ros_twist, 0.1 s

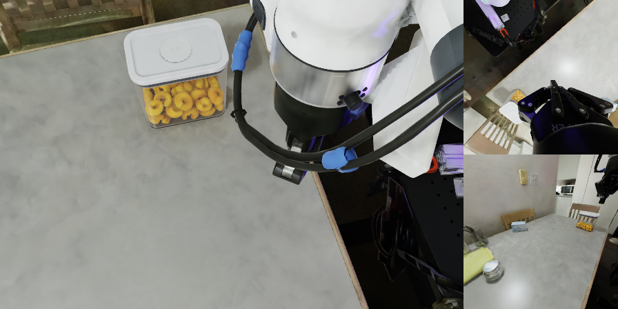R 416 -53 310, 1 4 -100, 63 77 4, 0. Camera 554 161 819, -12 -43 -90, -96 27 0

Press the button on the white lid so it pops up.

twist: {linear: {x: 0.040, y: -0.138, z: -0.023}, angular: {x: -0.05, y: -0.02, z: -0.40}}
gripper: {position: 0.000}
